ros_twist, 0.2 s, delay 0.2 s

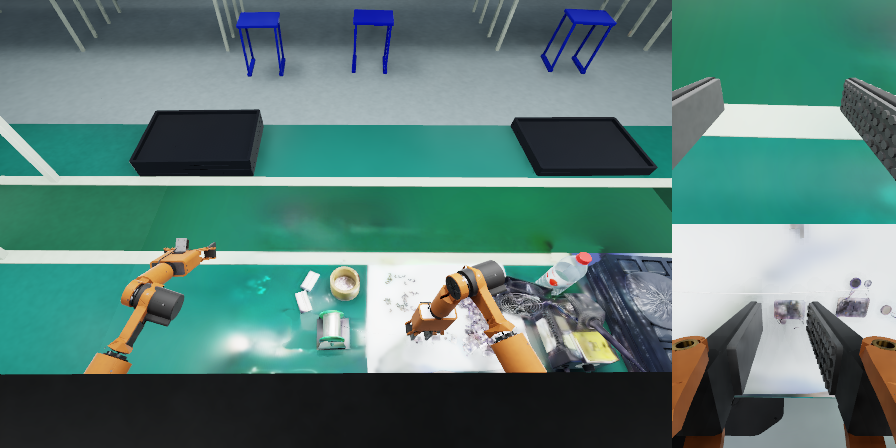R 329 -231 33, 2 1 -100, 1 -100 -1, 30. L 563 395 126, 75 0 -66, 1 -100 1, 72. Base. Camera 59 0 925, 59 0 -81, 0 -100 0

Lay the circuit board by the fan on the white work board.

right_twist: {linear: {x: 0.052, y: -0.230, z: 0.014}, angular: {x: 0.06, y: -0.87, z: 0.05}}
right_gripper: {position: 0.031}
left_twist: {linear: {x: 0.000, y: 0.000, z: 0.000}, angular: {x: 0.00, y: 0.00, z: 0.00}}
left_gripper: {position: 0.072}
cmd_vel: {linear: {x: 0.000, y: 0.000}, angular: {z: 0.01}}
